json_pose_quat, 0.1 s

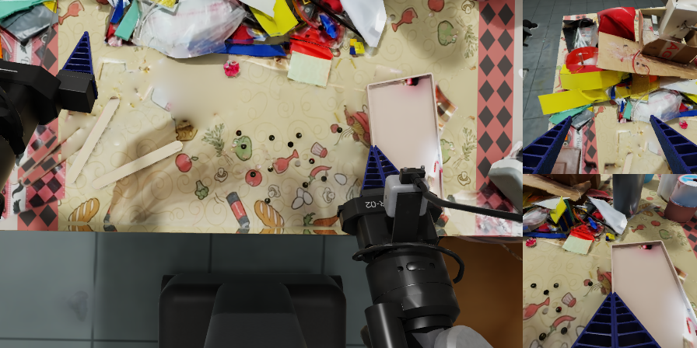R 319 -172 38, 84 9 -53, 11 -99 0, 2. L 438 219 178, 79 -12 -60, -14 -99 0, 103. Camera 302 -2 715, -2 -3 -100, 1 -100 3
{"right": {"position": [0.319, -0.172, 0.038], "rotation": [0.027, -0.872, -0.050, -0.486], "gripper": 0.002}, "left": {"position": [0.438, 0.219, 0.178], "rotation": [0.034, 0.891, -0.064, 0.448], "gripper": 0.103}}

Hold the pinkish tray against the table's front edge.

{"right": {"position": [0.290, -0.162, 0.038], "rotation": [0.073, -0.866, -0.133, -0.477], "gripper": 0.000}, "left": {"position": [0.437, 0.220, 0.178], "rotation": [0.033, 0.892, -0.063, 0.447]}}
